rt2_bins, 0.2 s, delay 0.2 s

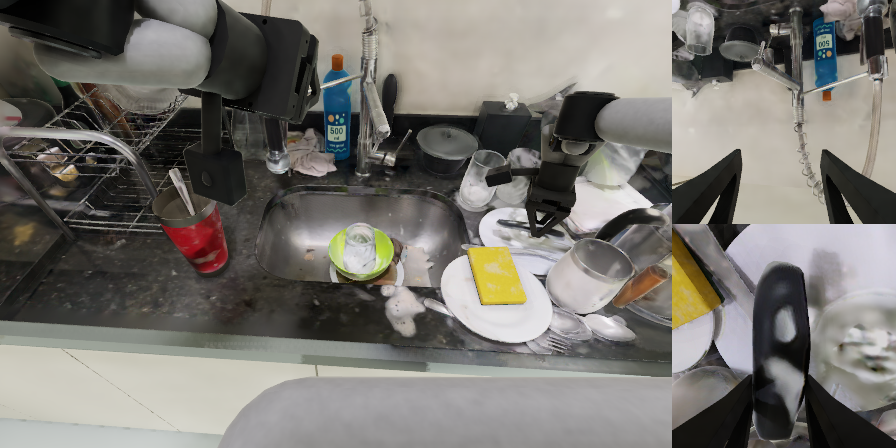R 494 -318 68, -23 -2 -97, 86 -47 -19, 32. L 390 108 384, 75 -33 -57, 40 91 1, 50. Base. Camera 62 60 529, 69 1 -72, 0 -100 -1

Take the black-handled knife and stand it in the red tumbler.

0 124 132 128 132 131 127 255 128 128 128 128 128 128 113 128 128 128
